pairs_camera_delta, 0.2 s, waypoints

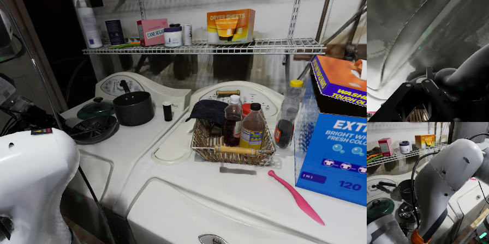R -523 46 839, 75 55 38, -5 -52 85, 43. Camera 452, -7 -86 -51

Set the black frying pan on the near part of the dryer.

position x=+4 y=+11 z=-7 rotation rx=-0.7 ry=+1.0 rz=+1.4 grip=+12
